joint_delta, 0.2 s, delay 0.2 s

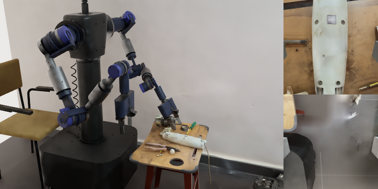R joints 119 -68 -67 -106 14 139 -4, 420 -473 287, 2 1 -100, 2 -100 -1, 89. L joints 48 107 -38 -49 4 70 -64, 570 -16 115, 52 -7 -85, -13 -99 1, 90. Camera 947 -1673 937, -33 88 -34, 94 35 0

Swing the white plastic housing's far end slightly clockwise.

R496500502499501497499500 L488510569651473363445499
